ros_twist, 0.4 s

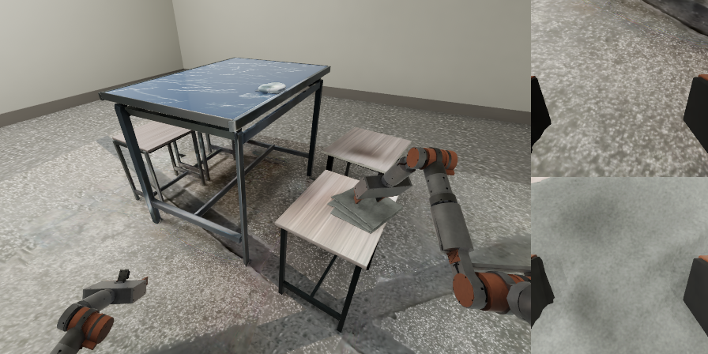R 853 -358 39, 50 7 -86, 14 -99 0, 72. L 666 456 -180, 75 1 -66, 3 -100 1, 72. Base. Camera 149 0 601, 83 1 -56, 1 -100 0

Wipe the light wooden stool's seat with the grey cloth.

right_twist: {linear: {x: 0.007, y: 0.002, z: -0.030}, angular: {x: 0.00, y: 0.00, z: 0.00}}
right_gripper: {position: 0.072}
left_twist: {linear: {x: 0.000, y: 0.000, z: 0.000}, angular: {x: 0.00, y: 0.00, z: 0.00}}
left_gripper: {position: 0.071}
cmd_vel: {linear: {x: 0.000, y: 0.000}, angular: {z: 0.000}}
